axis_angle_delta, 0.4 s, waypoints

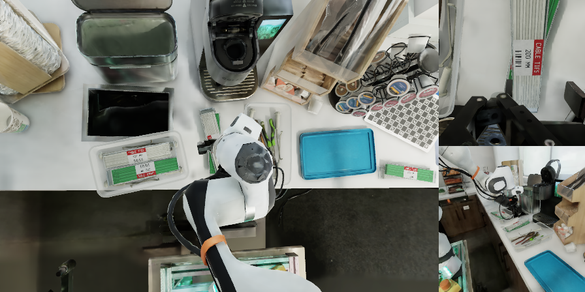R 511 84 107, 21 4 -98, -19 98 0, 62. Camera 447 205 891, 6 -16 -98, -2 -99 16

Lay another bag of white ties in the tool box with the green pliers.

position: 0.6 -0.7 -6.5; rotation: 0.22 -0.54 0.81 4.6
